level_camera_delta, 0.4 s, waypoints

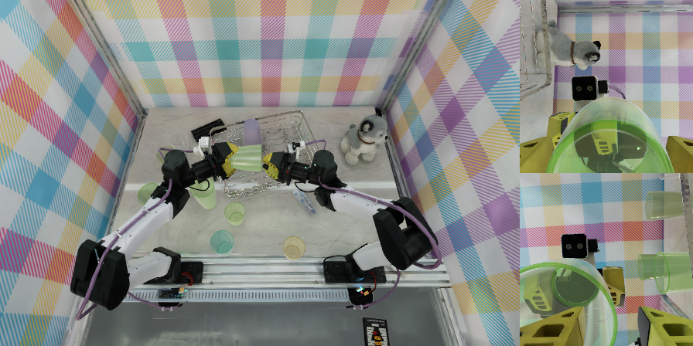R 10 716 452, -95 3 31, 2 100 -4, 31. L -85 676 455, 87 6 50, 6 -100 3, 66. Camera 960, -1 86 50, 100 1 0

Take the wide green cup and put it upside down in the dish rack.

R544490505498519499501 L420493557509497560460
